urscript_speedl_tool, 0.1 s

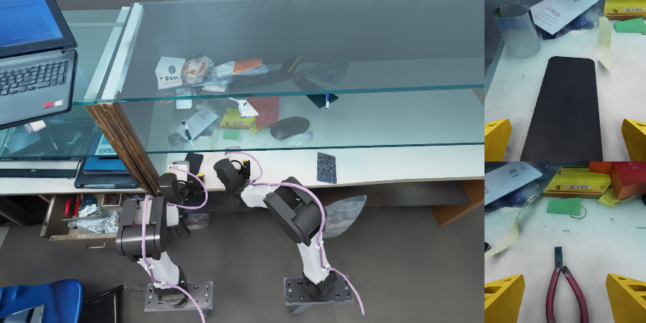R -59 901 573, -6 47 88, 100 2 6, 68. L -235 924 535, 9 45 89, 100 -1 -9, 93. Camera 956, -2 84 54, 100 3 0

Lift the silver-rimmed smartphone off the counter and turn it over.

speedl(in_tool([-0.004, 0.000, 0.002, 0.00, 0.00, 0.00]), a=5) # right
rq_move(64) # right
speedl(in_tool([0.000, 0.000, 0.000, 0.00, 0.00, 0.00]), a=5) # left
rq_move(0) # left
